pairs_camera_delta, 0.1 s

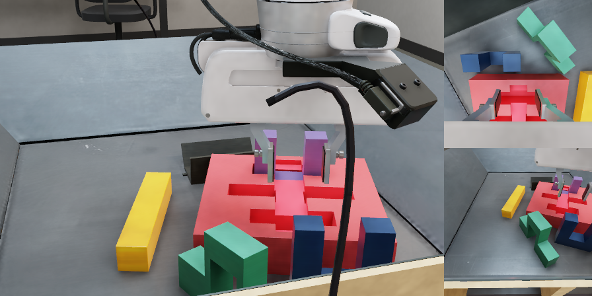R 81 24 588, 1 93 36, -100 -2 8, 51. Camera 390, 0 -92 -39

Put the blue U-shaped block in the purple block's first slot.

position x=+3 y=+10 z=-17 rotation rx=+1.9 ry=-1.1 rz=+0.2 grip=+1
